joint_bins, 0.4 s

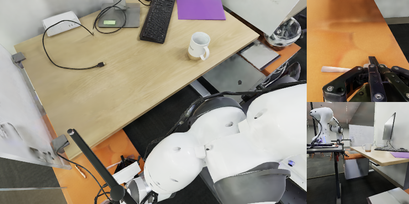R joints 61 96 13 -68 -105 117 -24, 346 497 -207, 84 -7 -54, -8 -100 0, 1. Camera 163 445 676, 37 -26 -89, -56 -83 1

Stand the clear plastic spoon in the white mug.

136 120 125 118 137 129 132 1
